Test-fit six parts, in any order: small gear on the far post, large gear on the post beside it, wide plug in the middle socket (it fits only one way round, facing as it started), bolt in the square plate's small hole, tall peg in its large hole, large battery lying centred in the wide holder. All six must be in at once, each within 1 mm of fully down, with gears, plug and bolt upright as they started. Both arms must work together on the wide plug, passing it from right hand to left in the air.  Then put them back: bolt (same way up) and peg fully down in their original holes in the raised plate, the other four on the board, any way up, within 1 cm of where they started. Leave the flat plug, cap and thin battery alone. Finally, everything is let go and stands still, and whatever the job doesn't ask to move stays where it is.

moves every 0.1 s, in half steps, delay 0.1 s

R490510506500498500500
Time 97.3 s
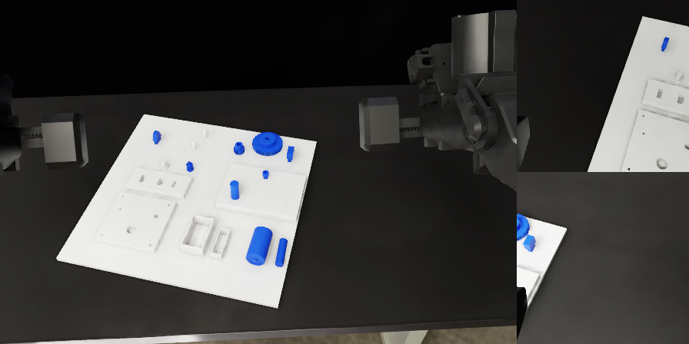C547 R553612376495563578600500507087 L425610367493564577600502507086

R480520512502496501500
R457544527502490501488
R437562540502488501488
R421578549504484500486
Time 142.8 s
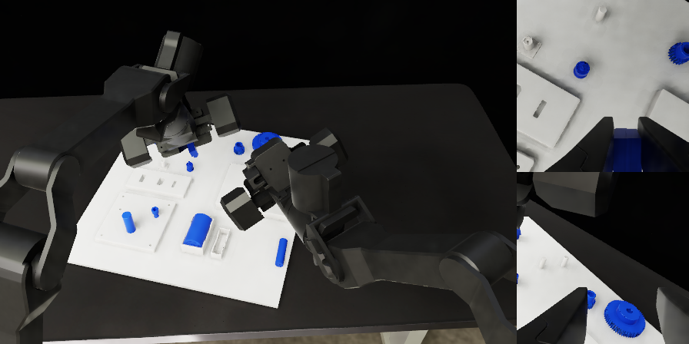C547 R504635386465522591584465541032 L468651405507586550597482518010

R578462484477518506508 L434586527471560530500
R579462482476518508505 L442578524474554525500
R579462482476520508508 L463558515482536513500
R581462483475520510500 L478542509487522507500
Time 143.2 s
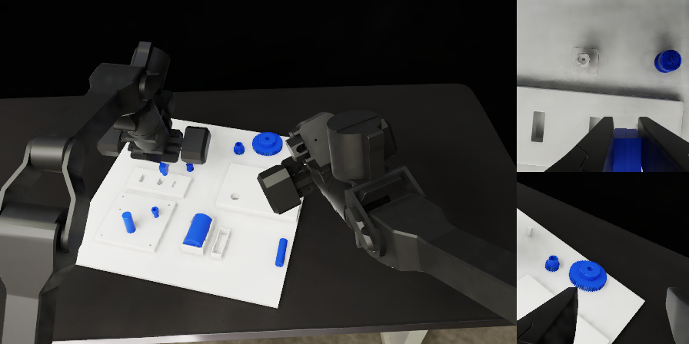C547 R520628383475536590591475535041 L455667410506595530598500481010

R578464484475520510508 L493522505495508502500
R578462484477520510500 L499510502
R576462483476522512508 L501504498
R579462482476524512505
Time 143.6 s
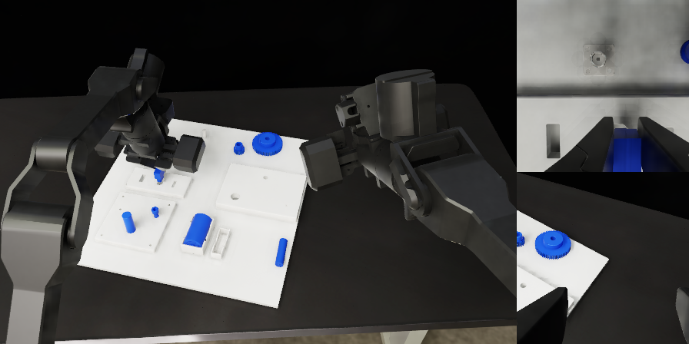C547 R536620380486550585596487524051 L453671411506596526597501474010

R572464483477522513507
R566470485480520512500
R548478491486514509500
R530486495491508504500
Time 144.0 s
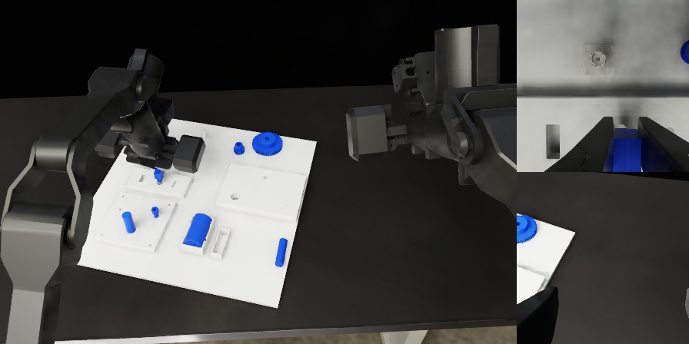C547 R551612376494562578600498509058 L453671411506596526597501474010

R513494497
R503498499
hold
hold
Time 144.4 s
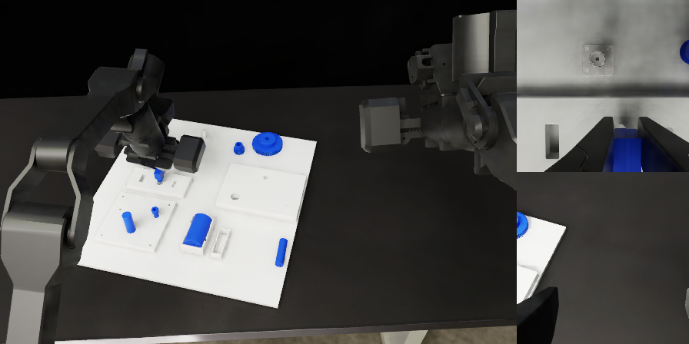C547 R553612376495563577600499508058 L453671411506596526597500474010

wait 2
L500502500
L500504500
L498506499500502500500
L498508499
L500506500
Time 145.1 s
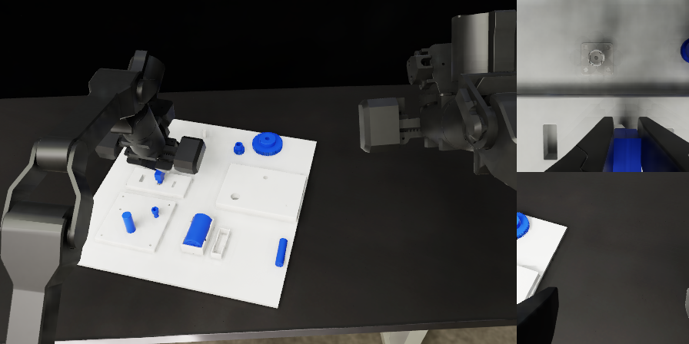C547 R553612376495563577600499508058 L453672411507596526597500474010

L499504502
L500506500
L500506500
L500504500
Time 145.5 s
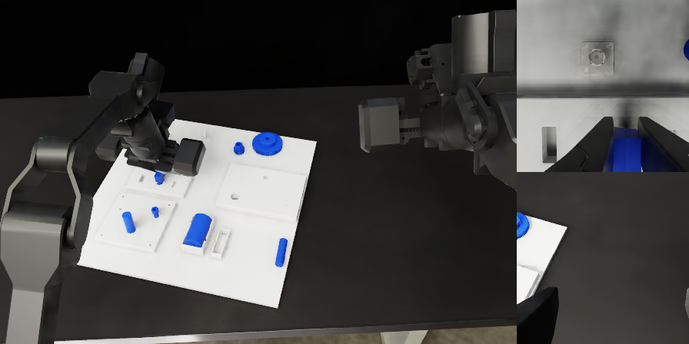C547 R553612376495563577600499508058 L453673411507596526597500474010

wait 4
L500504500
L500506500
L500508500
L500508500
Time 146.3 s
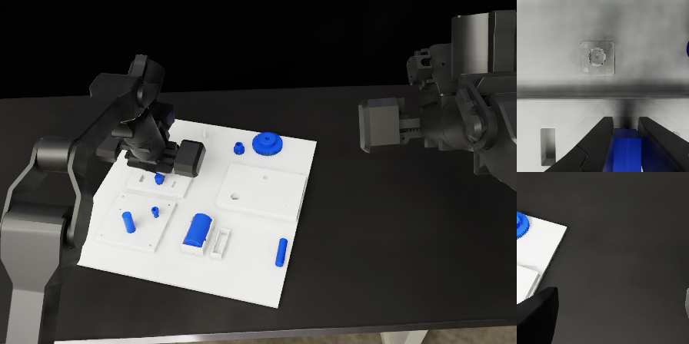C547 R553612376495563577600499508058 L453674411507596526597500474010

L500504500499500502511
L500502500499500502511
L498500499500500500506
hold
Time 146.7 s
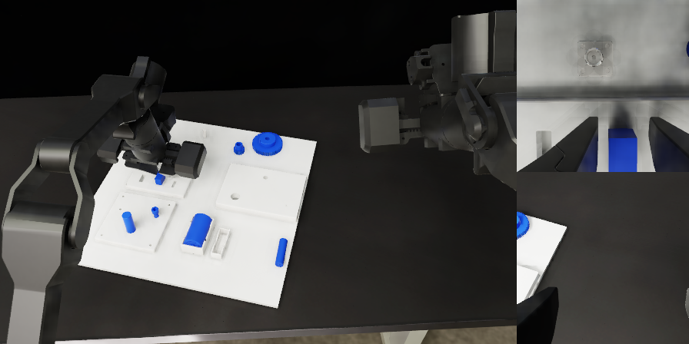C547 R553612376495563577600499508058 L453675411507596526597500474022

hold
hold
hold
L499494502
L499490502
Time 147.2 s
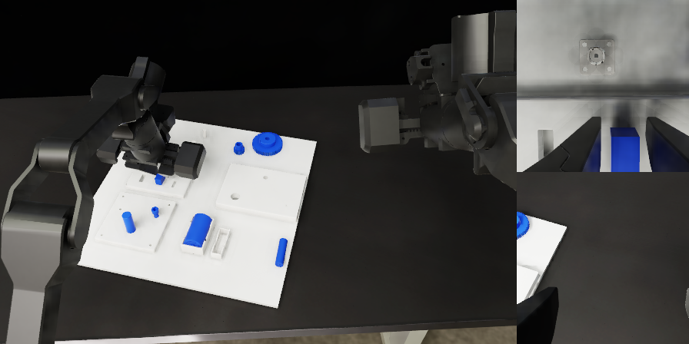C547 R553612376495563577600499508058 L453675411507596526597500474020

L505478503503500499500
L510470503504500500500
L528462512513502497500
L542458519520504497500
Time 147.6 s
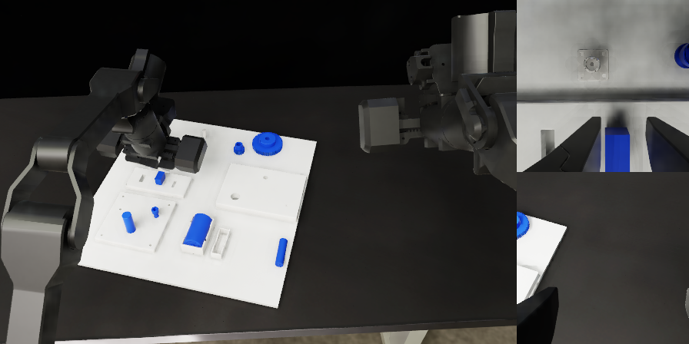C547 R553612376495563577600499508058 L454670411507596528596501473020

L558468527528506494500
L571476532533506492500
L577484535537506490507
L577488535535506489507
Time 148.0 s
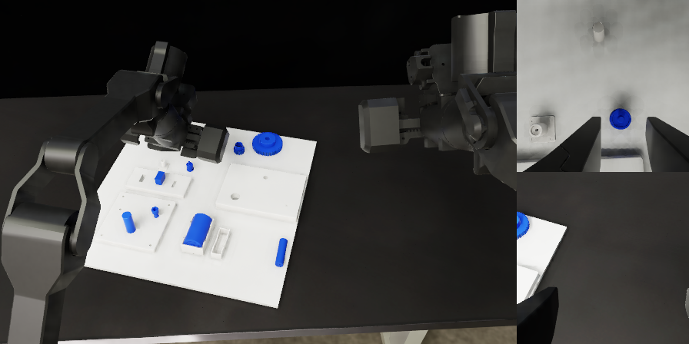C547 R553612376495563577600499508058 L467665417513588546595502470022

L573494533533506488506
L569500531531506487500
L561508527528506490500
L553508523523504490500
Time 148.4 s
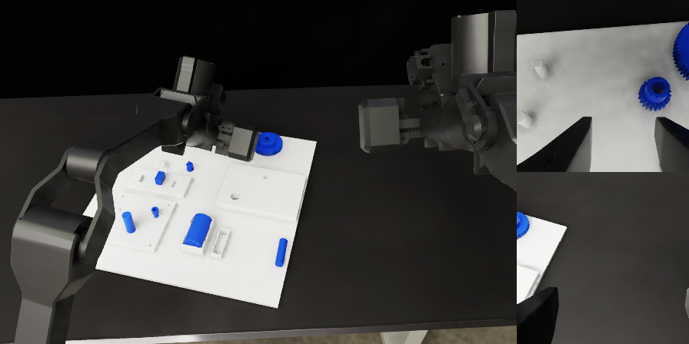C547 R553612376495563577600499508058 L483664425523571566594502465028

L535510516514502494500
L521508511509502496500
L509506505
L504504502
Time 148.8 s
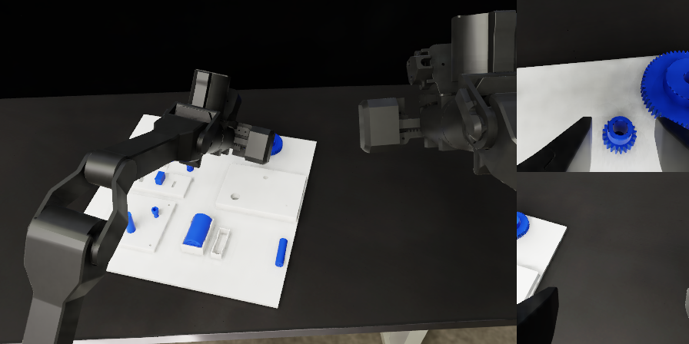C547 R553612376495563577600499508058 L488665427526565571594501465028

hold
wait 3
L501506503
L503510508
L504520513
